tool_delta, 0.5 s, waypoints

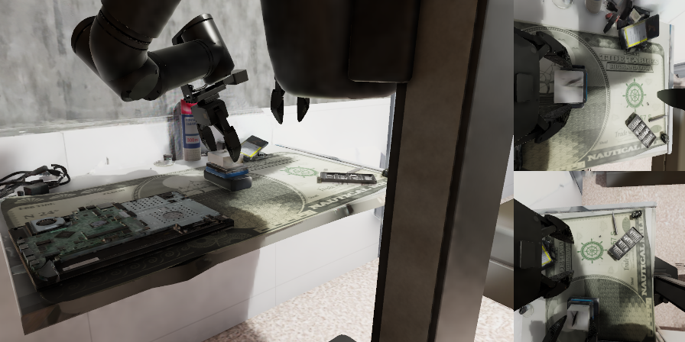R 97 155 1080, 0 100 0, -79 0 -61, 69. L -81 240 957, 26 94 21, 62 0 -78, 90. Camera 306, 0 27 96, 100 0 0

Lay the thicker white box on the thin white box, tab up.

R500500500500500500501 L515498417498498506500
